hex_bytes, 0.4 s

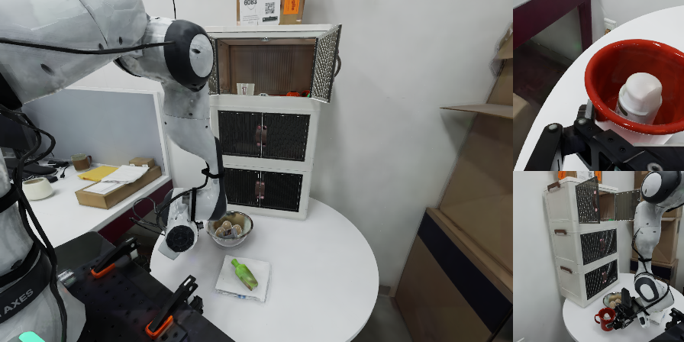R -280 549 686, -30 53 79, 93 0 36, 80. Camera 625, 1 39 92, 100 -2 0

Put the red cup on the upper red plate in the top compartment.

B999E55A779584884B8CD
